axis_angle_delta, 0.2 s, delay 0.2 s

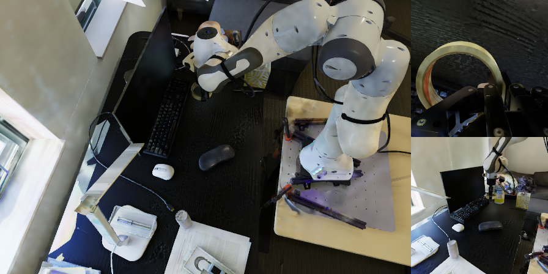R 527 -138 158, 2 3 -100, -36 93 2, 10. Camera 377 529 1102, 9 -45 -89, -98 -21 1

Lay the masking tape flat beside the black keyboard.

position: 2.0 0.3 -8.0; rotation: -0.59 0.52 -0.61 2.9; gripper: 0.0
